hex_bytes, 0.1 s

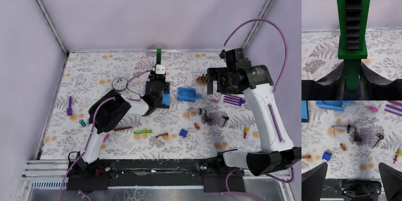R 285 678 452, -1 84 54, 100 0 1, 87. L 37 806 652, 7 -3 100, 100 -1 -7, 22. Camera 958, 0 86 51, 100 0 0

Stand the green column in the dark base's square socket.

8008008008008008000007DF8008018057EB802E03
